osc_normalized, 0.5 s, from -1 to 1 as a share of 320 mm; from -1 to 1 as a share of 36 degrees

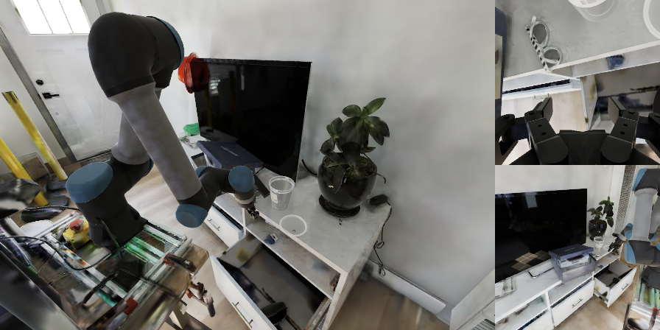R 316 350 598, -20 42 -89, 84 -40 -37, 66. Camera 641 -186 1200, -43 73 -52, 88 48 -5

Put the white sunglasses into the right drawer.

[-0.118, 0.278, -0.067, -0.025, -0.490, 0.576, -0.56]
